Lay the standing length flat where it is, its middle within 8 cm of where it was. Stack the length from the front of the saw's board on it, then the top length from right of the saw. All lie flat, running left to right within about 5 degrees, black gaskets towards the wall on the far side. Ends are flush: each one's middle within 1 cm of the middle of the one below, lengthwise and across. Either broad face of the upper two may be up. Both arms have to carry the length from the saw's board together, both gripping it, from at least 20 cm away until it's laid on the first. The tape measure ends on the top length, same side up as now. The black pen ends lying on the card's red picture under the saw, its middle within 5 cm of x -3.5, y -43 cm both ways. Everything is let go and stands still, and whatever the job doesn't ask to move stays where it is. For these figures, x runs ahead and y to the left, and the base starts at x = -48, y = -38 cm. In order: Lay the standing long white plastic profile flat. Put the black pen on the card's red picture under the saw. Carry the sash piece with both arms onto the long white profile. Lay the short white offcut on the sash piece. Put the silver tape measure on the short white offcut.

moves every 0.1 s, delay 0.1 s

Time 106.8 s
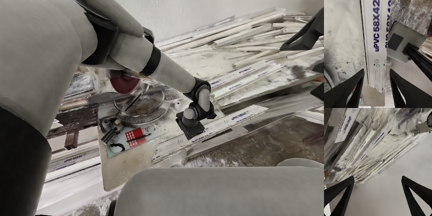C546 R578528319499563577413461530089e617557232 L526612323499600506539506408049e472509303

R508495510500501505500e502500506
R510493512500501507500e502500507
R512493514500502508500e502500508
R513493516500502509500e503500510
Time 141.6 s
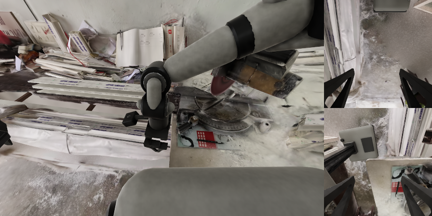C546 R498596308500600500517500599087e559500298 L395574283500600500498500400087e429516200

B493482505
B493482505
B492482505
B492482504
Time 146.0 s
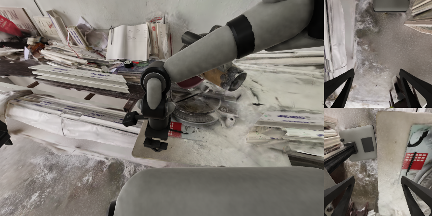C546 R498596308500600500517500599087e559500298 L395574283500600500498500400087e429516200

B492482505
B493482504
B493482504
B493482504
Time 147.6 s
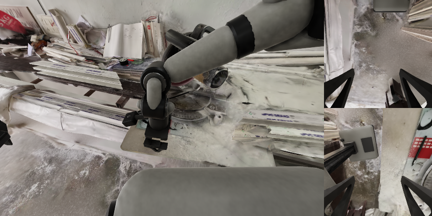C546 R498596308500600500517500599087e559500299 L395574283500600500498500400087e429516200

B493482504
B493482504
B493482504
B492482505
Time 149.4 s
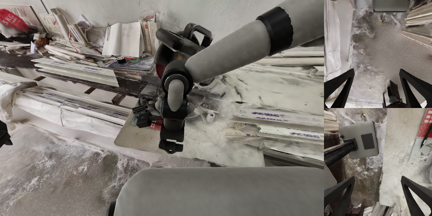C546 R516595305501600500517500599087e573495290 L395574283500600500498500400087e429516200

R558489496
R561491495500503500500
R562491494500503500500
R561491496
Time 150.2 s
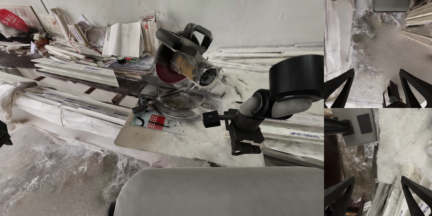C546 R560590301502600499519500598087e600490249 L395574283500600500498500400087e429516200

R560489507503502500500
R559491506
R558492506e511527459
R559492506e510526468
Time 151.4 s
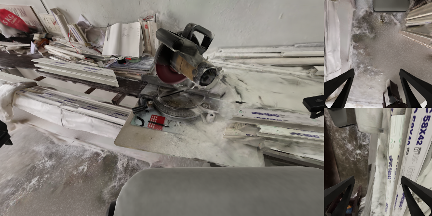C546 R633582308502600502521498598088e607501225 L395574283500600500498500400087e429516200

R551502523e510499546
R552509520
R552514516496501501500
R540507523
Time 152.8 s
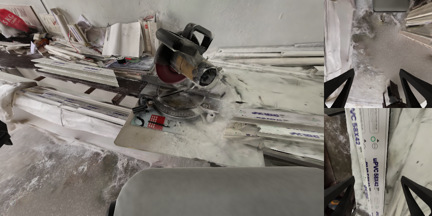C546 R669582325502600502520498598088e611507262 L395574283500600500498500400087e429516200

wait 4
R493512500
R487524500499500501500
R488535500
R494537500
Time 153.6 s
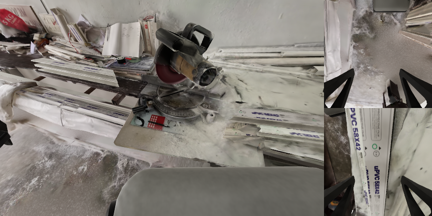C546 R665588325501600500519500598088e611508262 L395574283500600500498500400087e429516200

R497537499
R497535500
R499525501
R501517500
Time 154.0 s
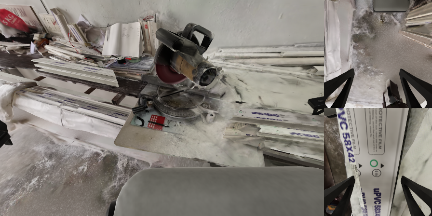C546 R663601325500600500519500598088e612512265 L395574283500600500498500400087e429516200

R503507500
R503502500
R502500501
R502500501
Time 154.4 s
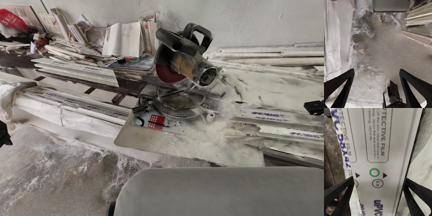C546 R663604325500600500519500598088e612514266 L395574283500600500498500400087e429516200

hold
hold
hold
R501499500500500500460
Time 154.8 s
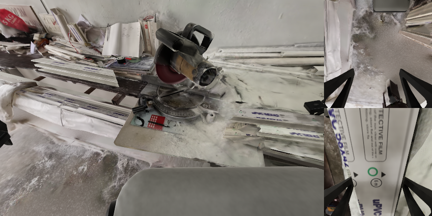C546 R664604325500600500520500598088e612514266 L395574283500600500498500400087e429516200

R501499500500499500460
R500500499499499500460
R499501499499499500460
R499501500499500500460
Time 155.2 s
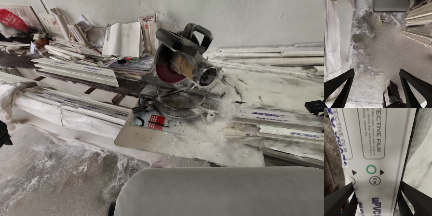C546 R664604325501600500520499598059e612514266 L395574283500600500498500400087e429516200

R499501500500500500460
R499489500
R499476500
R500468501
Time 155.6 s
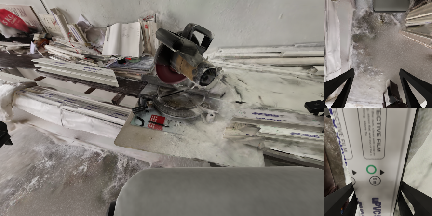C546 R663604324500600498519502598059e612513266 L395574283500600500498500400087e429516200

R505461503
R507468501502502499490
R505477501
R503486502
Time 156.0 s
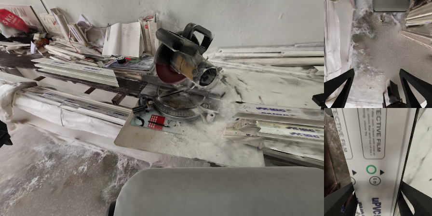C546 R663594324500600497518502598059e611509263 L395574283500600500498500400087e429516200

R503490502
R503492502
R503492502
R503492502
R503492502
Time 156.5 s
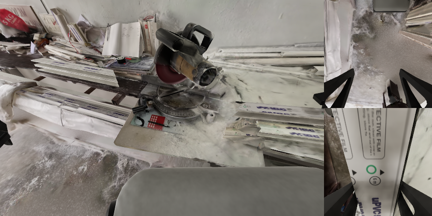C546 R663593324500600497518503598059e611509263 L395574283500600500498500400087e429516200

R503493501
R502496500
hold
hold
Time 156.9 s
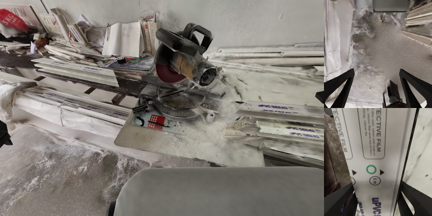C546 R664592325501600499519501598059e611508261 L395574283500600500498500400087e429516200

hold
R486499493
R472500485
R457499479
R453497477
R450495477503499500490
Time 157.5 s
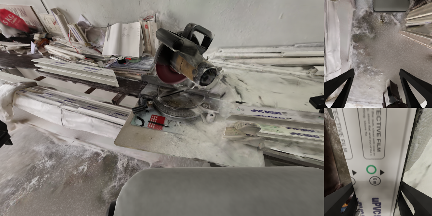C546 R651592317500600496520503598059e610503249 L395574283500600500498500400087e429516200

R450496477
R449497478
R447497480
R444497485
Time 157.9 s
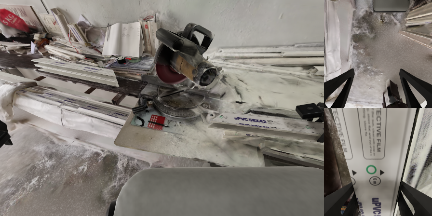C546 R630592307501600499520501598059e608501230 L395574283500600500498500400087e429516200

R443499489
R442500494
R442501497
R441502499500499501490
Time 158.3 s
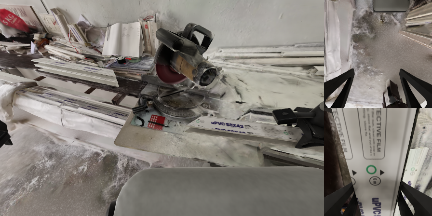C546 R608591303501600499521501598059e607503222 L395574283500600500498500400087e429516200

R439503500
R438503500
R438503500e505492536
R438504499e504493545
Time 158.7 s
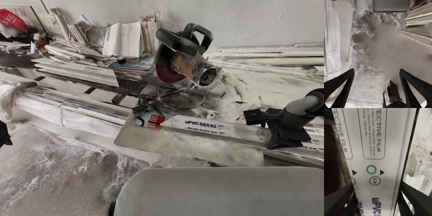C546 R584591303500600500522500598059e607500229 L395574283500600500498500400087e429516200

R438508495
R438511492498498501490
R436507498500497500490
R437508498499497500490
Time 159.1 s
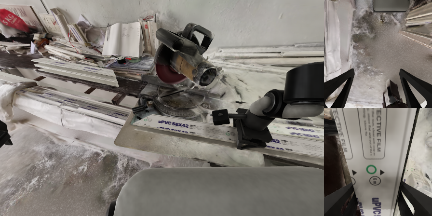C546 R561591304500600502523499597059e607499250 L395574283500600500498500400087e429516200

R436510496498496500490e474509576
R436511497498497501490e463507570
R439507504
R436505506501497501490
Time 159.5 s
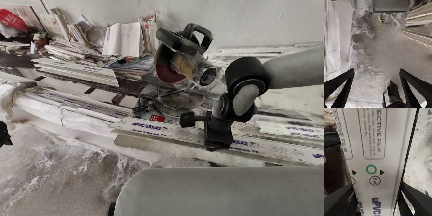C546 R538594304500600500523500597059e597501278 L395574283500600500498500400087e429516200

R436508503499497501490
R437508503499497500490e433488530
R438506504e430484519
R448504503502497499490
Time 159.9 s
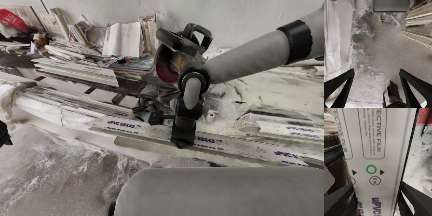C546 R514596307500600499523501597059e576501294 L395574283500600500498500400087e429516200

R456506500
R470505500e463492500
R478503500e469487493
R490502497
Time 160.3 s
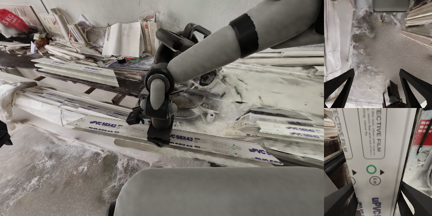C546 R499597309500600501522499598059e559498297 L395574283500600500498500400087e429516200

R497503498
R500503498
R500503498
R500503498
R500503498
R499502498
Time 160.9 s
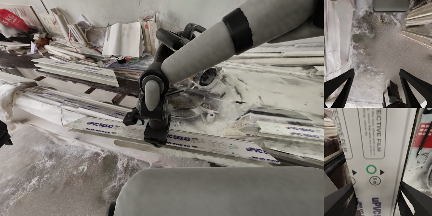C546 R498597309501600501521499598059e555496296 L395574283500600500498500400087e429516200

R499502498
hold
hold
hold
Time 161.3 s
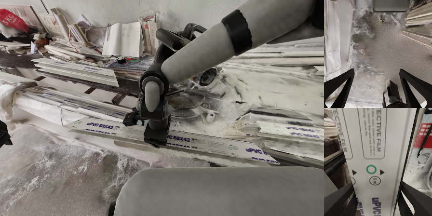C546 R498598309500600501521499598059e555496296 L395574283500600500498500400087e429516200

hold
B503503502
B506506504
B509510505
B512513506
B513514506
B514514507
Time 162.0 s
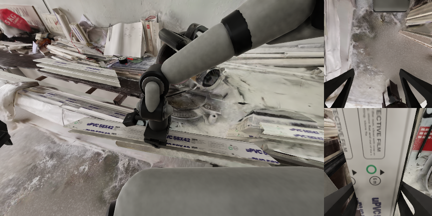C546 R498598309500600501521499598059e555496296 L395574283500600500498500400087e429516200

B514514507
B514514507
B514514506
B514514506
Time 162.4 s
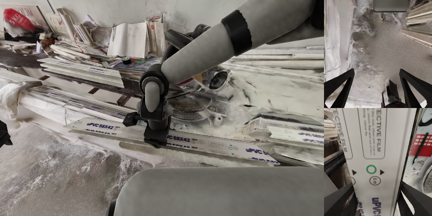C546 R498598309500600501521499598059e555496296 L395574283500600500498500400087e429516200

B514514506
B514514506
B513514507
B513514507
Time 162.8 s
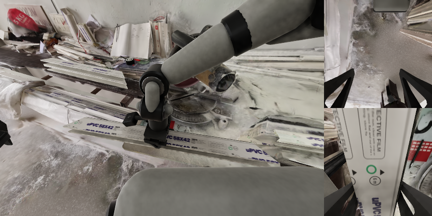C546 R498598309500600501521499598059e555496296 L395574283500600500498500400087e429516200

B513514507
B514514507
B514514507
B514514506
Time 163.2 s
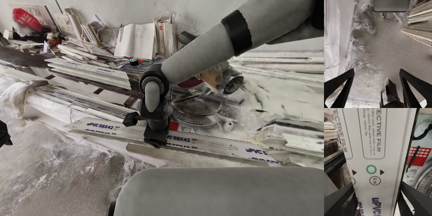C546 R498598309500600501521499598059e555496296 L395574283500600500498500400087e429516200

B514514506
B514514506
B514514507
B514514507
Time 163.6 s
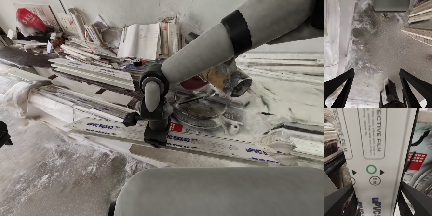C546 R498598309500600501521499598059e555496296 L395574283500600500498500400087e429516200

B514514507
B514514507
B514514506
B514514506
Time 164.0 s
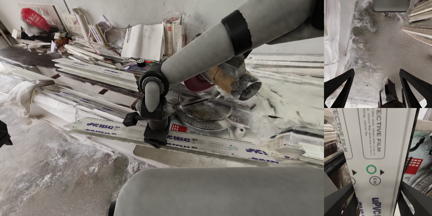C546 R498598309500600501521499598059e555496296 L395574283500600500498500400087e429516200

B513514507
B513514507
B513514507
B514514506
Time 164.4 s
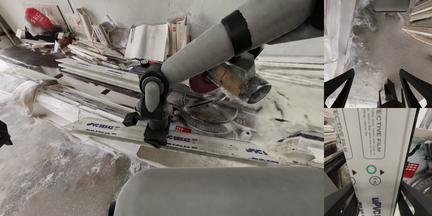C546 R498598309500600501521499598059e555496296 L395574283500600500498500400087e429516200

B514514506
B514514507
B514514507
B514514507
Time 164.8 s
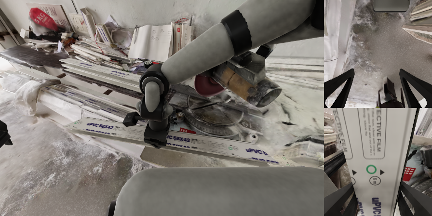C546 R498598309500600501521499598059e555496296 L395574283500600500498500400087e429516200

B514514506
B514514506
B514514507
B514514507
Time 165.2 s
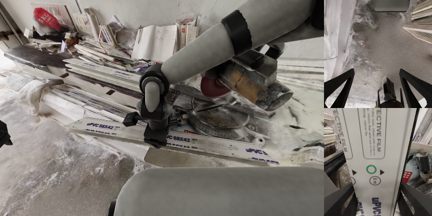C546 R498598309500600501521499598059e555496296 L395574283500600500498500400087e429516200

B514514507
B514513506
B513513506
B513513506
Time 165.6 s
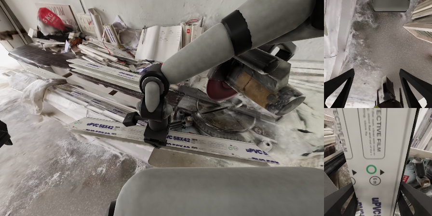C546 R498598309500600501521499598059e555496296 L395574283500600500498500400087e429516200

B513514507
B514514507
B514514507
B514514507
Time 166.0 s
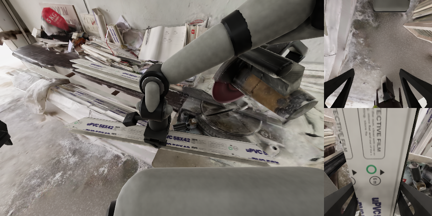C546 R498598309500600501521499598059e555496296 L395574283500600500498500400087e429516200

B514514507
B514514506
B514514506
B514514507
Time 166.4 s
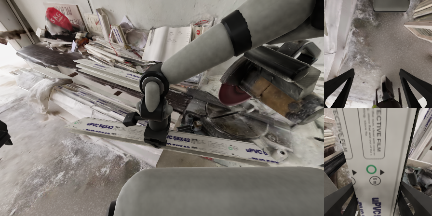C546 R498598309500600501521499598059e555496296 L395574283500600500498500400087e429516200

B514514507
B514514507
B514514506
B514514506
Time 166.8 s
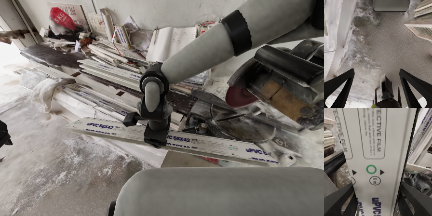C546 R498598309500600501521499598059e555496296 L395574283500600500498500400087e429516200

B514514506
B513514507
B513514507
B513513507
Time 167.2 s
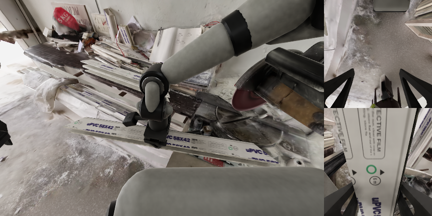C546 R498598309500600501521499598059e555496296 L395574283500600500498500400087e429516200

B514513507
B514513506
B514514506
B514514506
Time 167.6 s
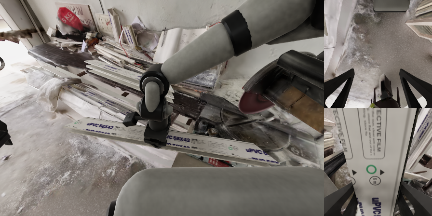C546 R498598309500600501521499598059e555496296 L395574283500600500498500400087e429516200

B514514507
B514514507
B514514507
B514514507
